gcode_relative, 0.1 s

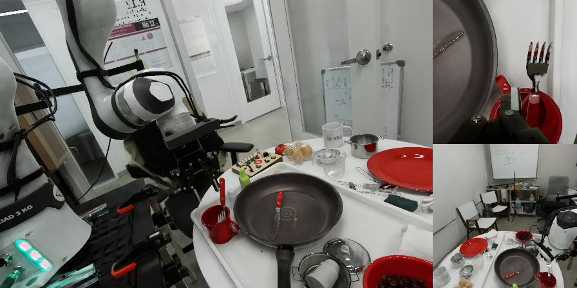R 341 7 191, 2 -33 -94, -100 -6 0, 48. Camera 244 -473 498, 30 89 -35, 87 -40 -28

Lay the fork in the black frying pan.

G91 G1 X0.3 Y-3.7 Z-8.7 A0.0 B0.1 C0.3 S48.4
